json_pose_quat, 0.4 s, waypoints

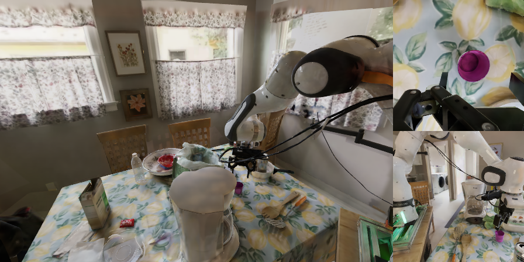R 553 -200 104, 0 21 -98, 88 47 10, 77. Camera 228 477 663, 63 -69 -36, -75 -66 -7
{"arm": {"position": [0.553, -0.200, 0.104], "rotation": [0.056, -0.506, -0.856, -0.089], "gripper": 0.077}}

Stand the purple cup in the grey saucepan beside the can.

{"arm": {"position": [0.553, -0.202, 0.100], "rotation": [0.049, -0.505, -0.858, -0.084], "gripper": 0.076}}
